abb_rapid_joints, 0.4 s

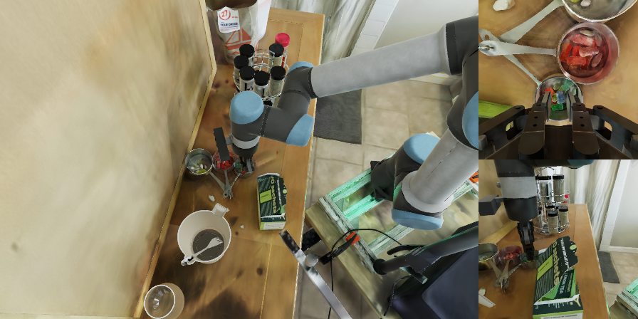R joints -193 -80 117 -127 -90 -31, 503 26 41, 0 1 -100, 32 -95 -1, 21. Camera 483 448 891, 4 -45 -89, -100 -8 0
MoveAbsJ [-192.5,-80.3,117.2,-126.9,-89.9,-31.3], vmax, fine, tool0;
g_MoveTo 21.2;

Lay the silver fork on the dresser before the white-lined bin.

MoveAbsJ [-192.5,-82.4,115.9,-123.8,-89.2,-32.1], vmax, fine, tool0;
g_MoveTo 21.1;
